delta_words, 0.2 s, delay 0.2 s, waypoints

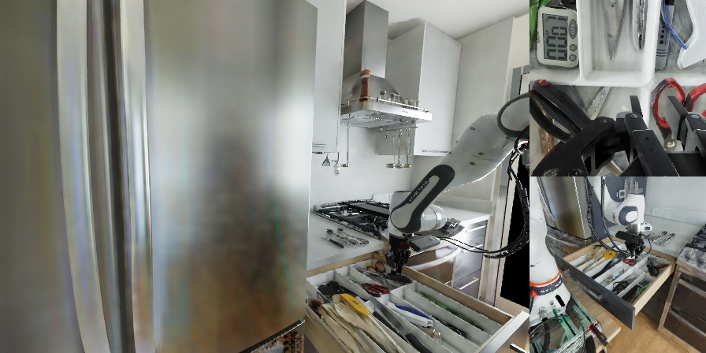R 565 466 776, 1 100 2, -91 2 -42, 29. Camera 450, 0 9 100, 100 -2 0

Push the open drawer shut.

R right 40 up 20 near 40 tipaway 1 tipleft 1 close 5
